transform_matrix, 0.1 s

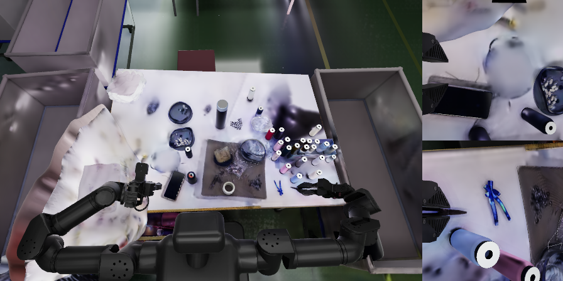R 285 -554 246, 18 54 -82, 95 -30 1, 12. L 307 229 380, 30 -5 -95, -18 -98 0, 31. Camera 64 -36 1487, 39 -2 -92, -4 -100 1
right matrix: 0.245 0.953 0.177 0.285 0.784 -0.302 0.542 -0.554 0.570 0.006 -0.822 0.246; gripper: 0.012
left matrix: 0.936 -0.180 0.302 0.307 -0.172 -0.984 -0.055 0.229 0.307 -0.001 -0.952 0.380; gripper: 0.031

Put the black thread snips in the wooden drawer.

right matrix: 0.244 0.953 0.182 0.286 0.784 -0.304 0.541 -0.555 0.571 0.011 -0.821 0.249; gripper: 0.000
left matrix: 0.936 -0.181 0.301 0.307 -0.173 -0.983 -0.055 0.229 0.306 0.000 -0.952 0.380
